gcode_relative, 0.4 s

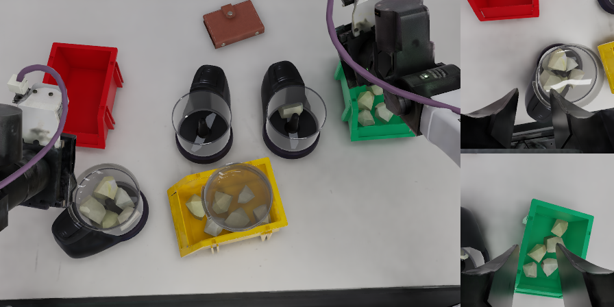R 447 -206 150, 77 11 -63, 31 -93 22, 47. L 231 262 174, 57 -11 -81, -18 -98 0, 40. Camera -1 13 868, 36 0 -93, -1 -100 0

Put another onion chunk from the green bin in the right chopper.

T1 G91 G1 X17.4 Y-24.4 Z-38.5 A2.7 B0.1 C-15.1 S47.1
T2 G91 G1 X-0.1 Y0.0 Z-0.4 A0.0 B0.0 C0.0 S39.8
